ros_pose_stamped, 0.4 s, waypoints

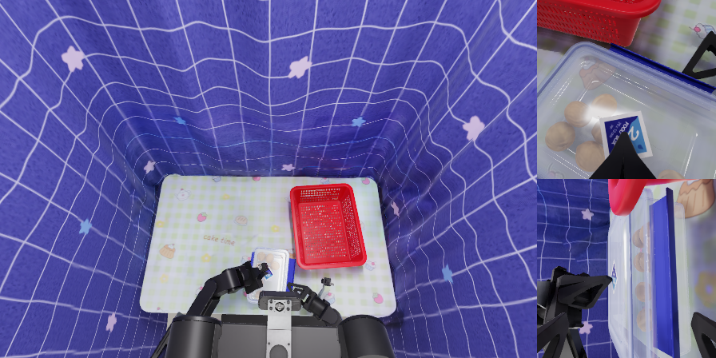R 191 -55 91, 59 77 -25, -4 -28 -96, 100. L 239 52 97, 27 -67 -69, -93 -38 0, 0. Camera 21 8 1299, 46 3 -89, 3 -100 -2
right_pose: {position: {x: 0.1915, y: -0.0555, z: 0.0907}, orientation: {x: -0.764, y: 0.199, z: -0.236, w: 0.566}}
right_gripper: {position: 0.1000}
left_pose: {position: {x: 0.2395, y: 0.0521, z: 0.0970}, orientation: {x: 0.763, y: -0.514, z: 0.327, w: 0.217}}
left_gripper: {position: 0.0000}

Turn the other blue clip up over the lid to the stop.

right_pose: {position: {x: 0.1945, y: -0.0299, z: 0.0860}, orientation: {x: -0.768, y: 0.203, z: -0.227, w: 0.563}}
right_gripper: {position: 0.0995}
left_pose: {position: {x: 0.2369, y: 0.0597, z: 0.0735}, orientation: {x: 0.780, y: -0.508, z: 0.296, w: 0.214}}
